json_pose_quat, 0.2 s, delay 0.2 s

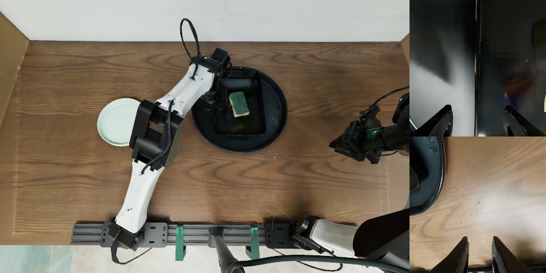R 243 -331 182, 13 30 -94, -50 -80 -33, 19. L 431 3 40, 0 -16 -99, 3 -99 16, 40. Camera 63 36 787, 32 0 -95, 1 -100 0
{"right": {"position": [0.243, -0.331, 0.182], "rotation": [0.166, -0.949, 0.267, -0.022], "gripper": 0.019}, "left": {"position": [0.431, 0.003, 0.040], "rotation": [0.081, 0.997, 0.015, -0.003], "gripper": 0.040}}

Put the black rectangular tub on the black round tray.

{"right": {"rotation": [0.166, -0.949, 0.267, -0.023], "gripper": 0.020}, "left": {"position": [0.421, 0.019, 0.139], "rotation": [0.056, 0.992, 0.060, 0.096], "gripper": 0.060}}
